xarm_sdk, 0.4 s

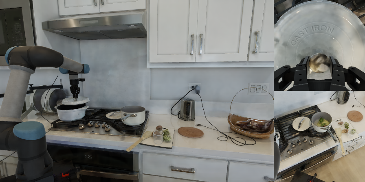R 324 596 237, 1 0 -100, 32 -95 0, 36. Camera 52 -829 512, 54 82 -17, 84 -55 -1
arm.set_servo_cartesian([323.9, 596.3, 237.2, 180.0, -0.4, 18.8])
arm.set_gripper_position(359)

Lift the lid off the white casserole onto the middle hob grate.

arm.set_servo_cartesian([497.3, 621.8, 233.1, 179.6, 0.0, 29.6])
arm.set_gripper_position(0)
